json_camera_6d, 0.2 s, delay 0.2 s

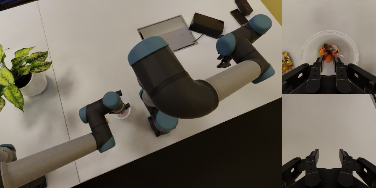R 455 -186 806, 1 28 96, 19 -94 27, 46. L -127 106 892, 1 28 96, 94 -32 9, 22. Camera 941, 0 -28 -96
{"right": {"position": [0.455, -0.186, 0.806], "rotation": [-0.981, -0.183, 0.060, 0.193, -0.942, 0.274], "gripper": 0.046}, "left": {"position": [-0.127, 0.106, 0.892], "rotation": [-0.337, -0.902, 0.269, 0.942, -0.324, 0.090], "gripper": 0.022}}

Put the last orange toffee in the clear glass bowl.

{"right": {"position": [0.455, -0.186, 0.805], "rotation": [-0.981, -0.183, 0.061, 0.193, -0.942, 0.274], "gripper": 0.046}, "left": {"position": [-0.129, 0.091, 0.836], "rotation": [-0.336, -0.902, 0.269, 0.942, -0.324, 0.090], "gripper": 0.030}}
